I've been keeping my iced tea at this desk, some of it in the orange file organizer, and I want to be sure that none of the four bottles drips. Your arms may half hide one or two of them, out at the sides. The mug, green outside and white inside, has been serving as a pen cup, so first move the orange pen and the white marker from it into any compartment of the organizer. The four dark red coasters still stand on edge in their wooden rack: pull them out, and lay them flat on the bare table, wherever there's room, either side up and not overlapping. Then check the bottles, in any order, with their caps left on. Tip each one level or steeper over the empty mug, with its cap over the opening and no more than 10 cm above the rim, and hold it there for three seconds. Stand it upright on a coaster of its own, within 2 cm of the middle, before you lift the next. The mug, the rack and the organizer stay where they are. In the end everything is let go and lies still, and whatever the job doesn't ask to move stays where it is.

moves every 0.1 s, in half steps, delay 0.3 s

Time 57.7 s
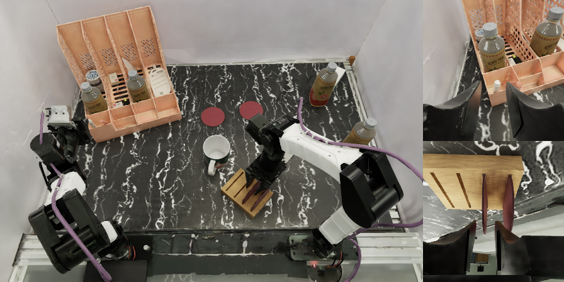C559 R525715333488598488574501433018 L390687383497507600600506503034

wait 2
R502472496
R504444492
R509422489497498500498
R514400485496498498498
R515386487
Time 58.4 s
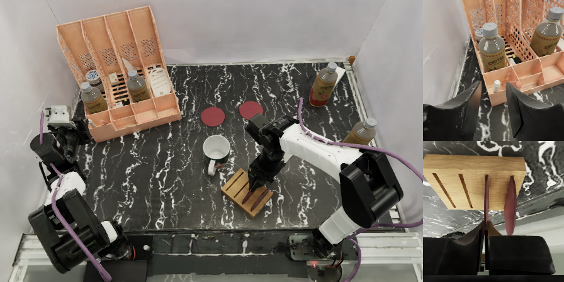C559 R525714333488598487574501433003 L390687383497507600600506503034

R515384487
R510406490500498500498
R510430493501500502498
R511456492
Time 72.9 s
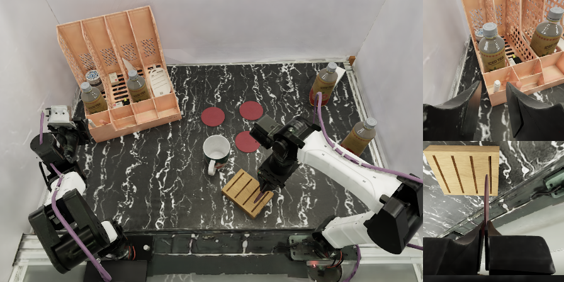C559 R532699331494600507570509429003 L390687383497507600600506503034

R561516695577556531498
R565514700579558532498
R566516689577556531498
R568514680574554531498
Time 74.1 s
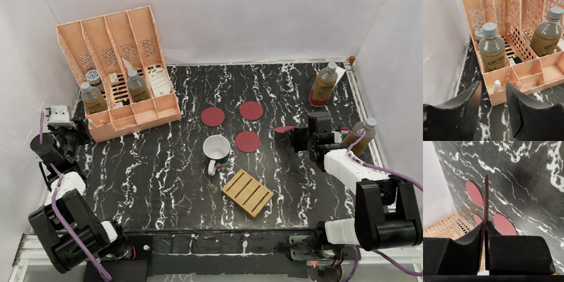C559 R560717385498567574504574433003 L390687383497507600600506503034

R504504519515504504499
R505504511511504502499
R506502505508504501499
R507504503507504503499
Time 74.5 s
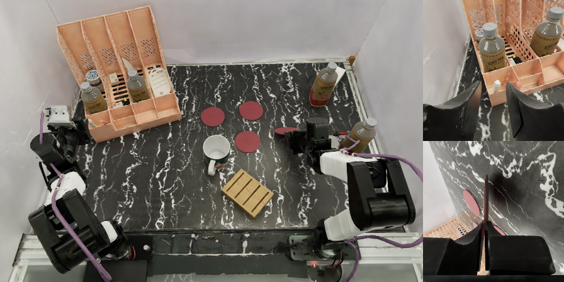C559 R560722388498565576503576435003 L390687383497507600600506503034

R507506503507504503498
R507506503507504503498
R507504503506504501527
R506498505506502501526
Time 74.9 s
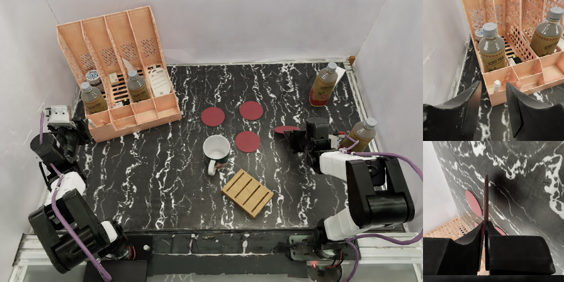C559 R560722388498564577503577436003 L390687383497507600600506503034

R505498504503502500522
R502498503
hold
hold
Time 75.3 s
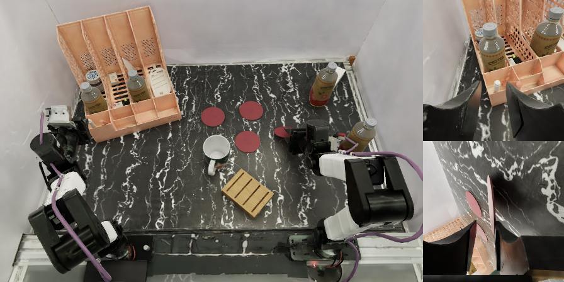C559 R561723388498562578501579438028 L390687383497507600600506503034

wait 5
R495508493503500500500
R493514487507498500500
R495522472506498498500
R496520464
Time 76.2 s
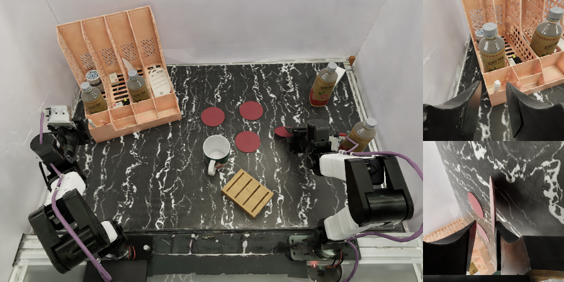C559 R561723388499561579501579439028 L390687383497507600600506503034

R496510454503498498500
R497502448500498497500
R499482451506494488540
R503474453509490479540
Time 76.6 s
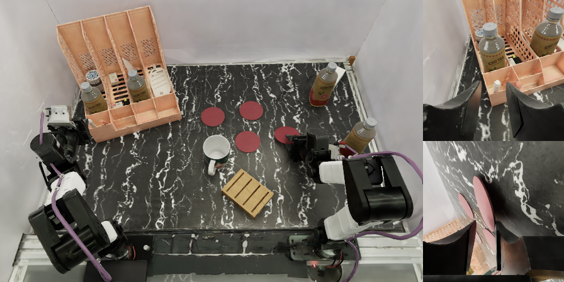C559 R562730382500564577501577436028 L390687383497507600600506503034

R509458479517484458540
R517446503520478439525
R523442533521472416520
R527438552522468400509
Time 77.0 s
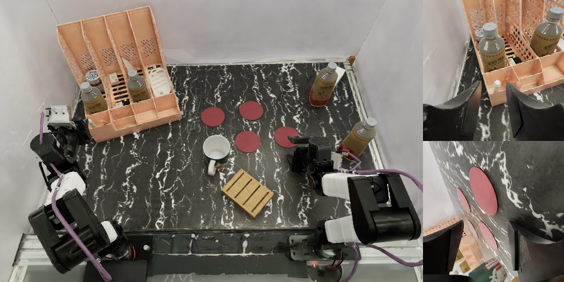C559 R563725375502559581506581441071 L390687383497507600600506503034

R535426573522466393500
R541414589525466391500
R549408600527466390500
R552404603528464389500
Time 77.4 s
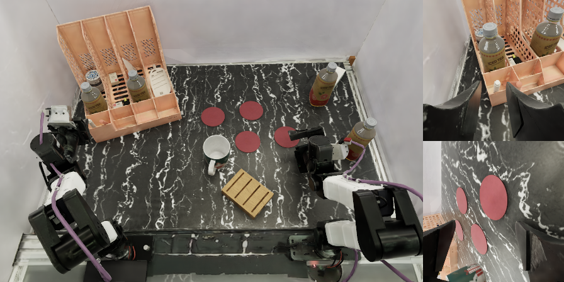C559 R567718381513548587549573453091 L390687383497507600600506503034

R572404611527466387500
R584402614528466389500
R591410617525468398500
R591420617523470405500
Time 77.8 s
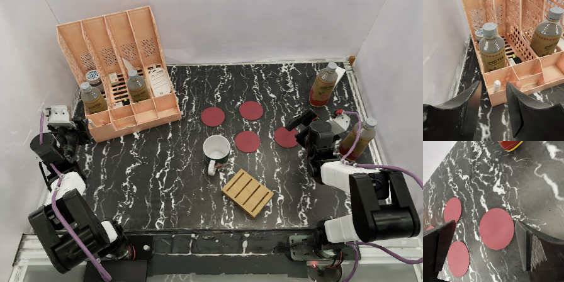C559 R576711394519533592584542467091 L390687383497507600600506503034

R572438614519476430500
R555452611515480450500
R529472588511484470500
R515490566507488485500
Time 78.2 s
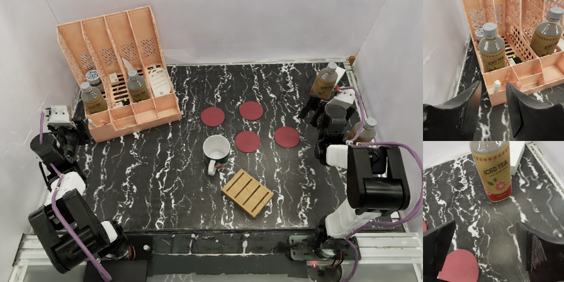C559 R591707408523523595596510474091 L390687383497507600600506503034

R501488539506490491500
R497480527507492495500
R496464522511492495500
R496460522511492495500
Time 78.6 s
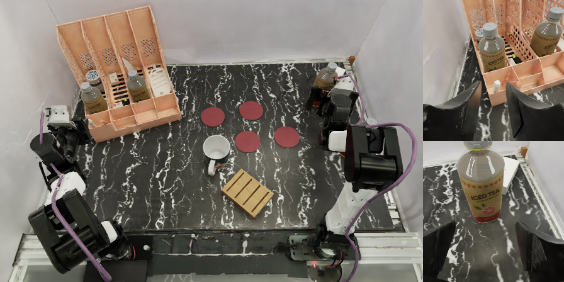C559 R595710417522523595597501477091 L390687383497507600600506503034

R496460522511492495500
R496460522511492495500
R498466518509494496500
R500478510508496497500
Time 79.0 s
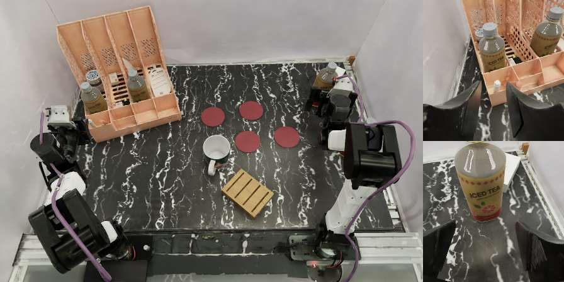C559 R595710417522522595597501478091 L390687383497507600600506503034

R500488503
R500494500
hold
hold
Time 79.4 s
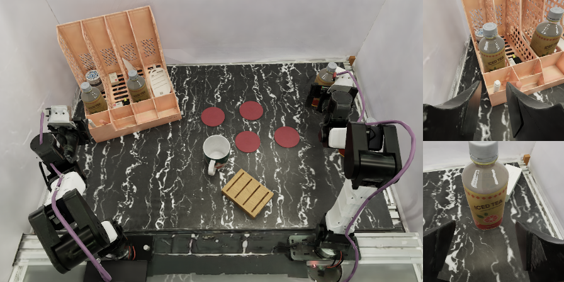C559 R595706420519518596598500480091 L390687383497507600600506503034

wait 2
R503506518
R505512538497500502500
R509516560
R512524568
R512534561491500501500
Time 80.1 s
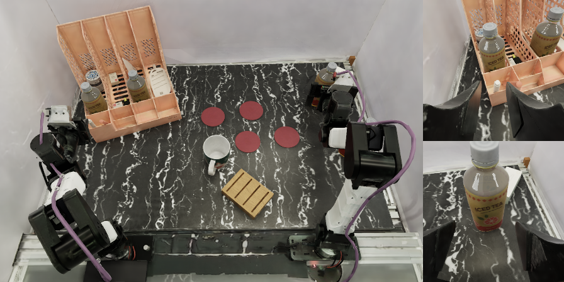C559 R595705422519516597598500481091 L390687383497507600600506503034

R511538553490500503500
R510534545491500501500
R508530539492500503500
R505528521492500503500
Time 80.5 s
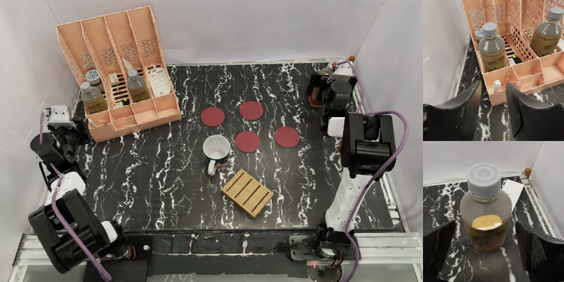C559 R597705433519514597598500481091 L390687383497507600600506503034

R503526510491500501500
R500526500491500501500
R500524500491500501500
R500524500491500501500
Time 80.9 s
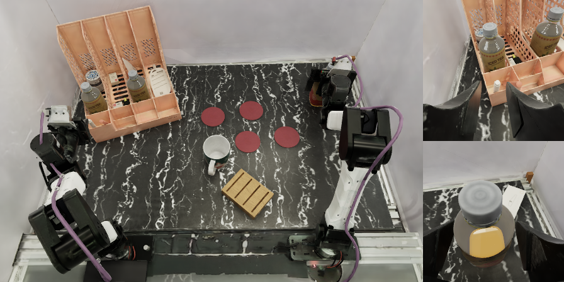C559 R598706438519514597598500481091 L390687383497507600600506503034

R500524500491500501500
R500522500494500502460
R499518498496500501460
R499510498498500501460
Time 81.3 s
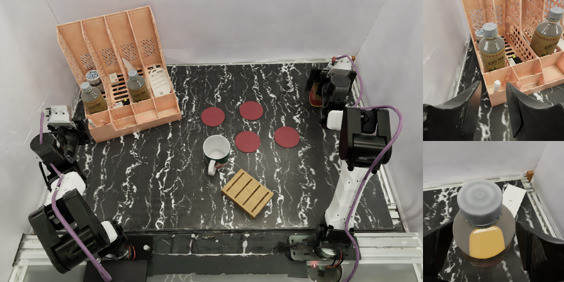C559 R598707438519516597598500481091 L390687383497507600600506503034

R500506497498500501460
R500506497498500501460
R500506497498502501460
R501474502
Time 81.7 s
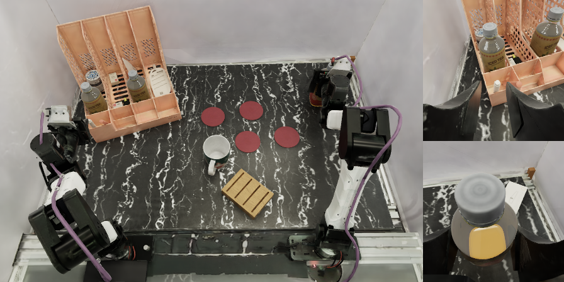C559 R598708438519517597598500481067 L390687383497507600600506503034

R502442506500500500490
R500418503
R499392496
R499394491507500500490
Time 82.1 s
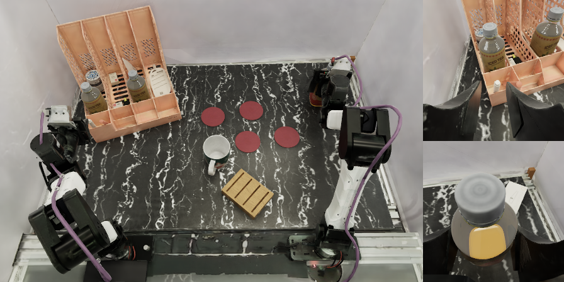C559 R598708438519518596598500481068 L390687383497507600600506503034

R499394496512500499490
R500396503519500499490
R500402507520500498490
R501400509525500497490
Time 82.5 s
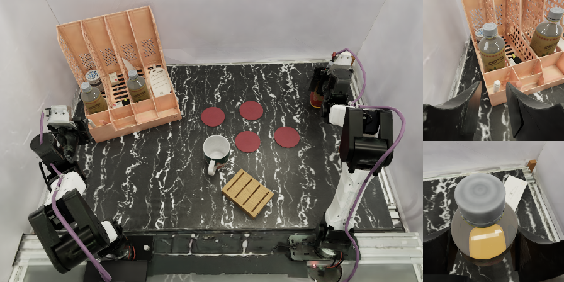C559 R598707436519527594598499481068 L390687383497507600600506503034

R501394512526500496490
R502392513529500496490
R501396512528500497490
R501414512523500498490
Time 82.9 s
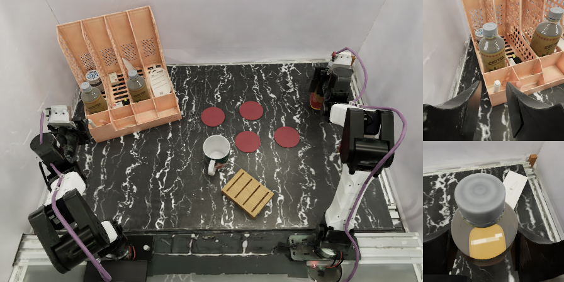C559 R598707436519529594598499481068 L390687383497507600600506503034

R501444509518500497490
R502480506509500499490
R500512500
R500524497
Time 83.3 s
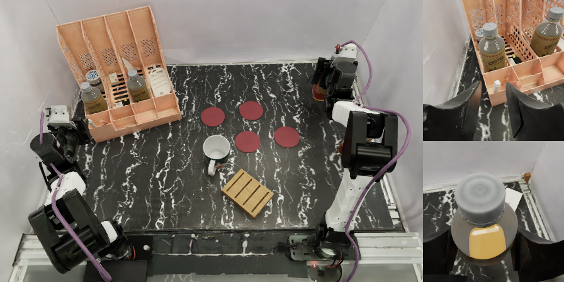C559 R598693437519518597598500481068 L390687383497507600600506503034

R500526497494500502490
R500526497494500502490
R500524497494500502490
R499524498494500502490
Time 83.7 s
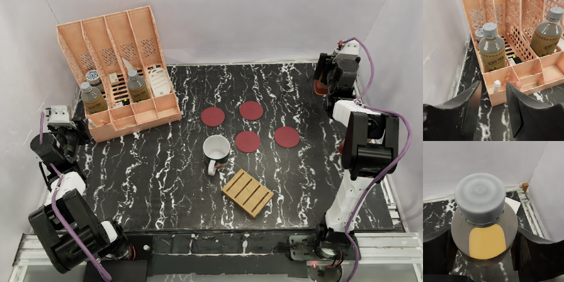C559 R598692438519516597598500481068 L390687383497507600600506503034

R498524497494500502490
R498524497
R498522497
R480524492489494488490
R462524485485488476490
R436520469480478455490
R417514456476472439490
R385496440474460423490
R371468430479452412490
R370454421485448407490
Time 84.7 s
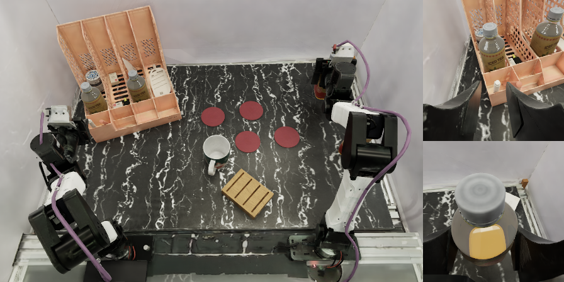C559 R594699435515523596598486488068 L390687383497507600600506503034

R373458416486448404490
R381478410484448403490
R386496407481448401490
R394504404481448401490
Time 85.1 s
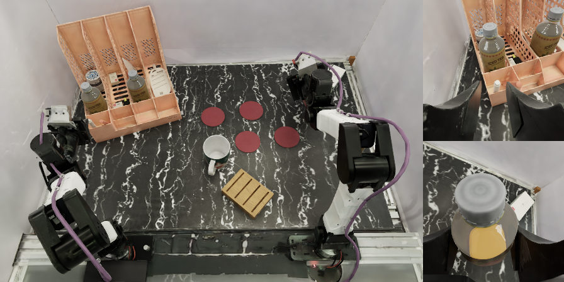C559 R568697423496530595582447520068 L390687383497507600600506503034

R398506403483448401490
R402504401488446401490
R406506400491444401490
R405490406496444402490
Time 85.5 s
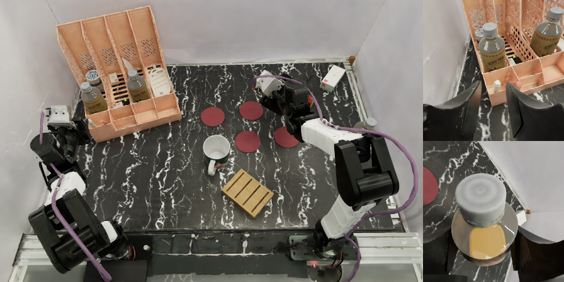C559 R550698412484541590550425543068 L390687383497507600600506503034

R407474414501444406490
R408480416504444409490
R408484420505442410490
R419476432508450423490
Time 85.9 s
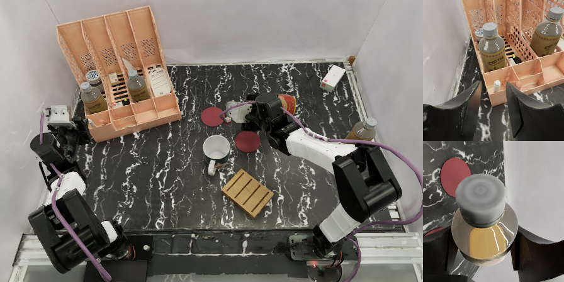C559 R530699398475552582500416554068 L390687383497507600600506503034

R429470445512456435490
R454468467512472455490
R474470481511482467490
R494476495508494477490
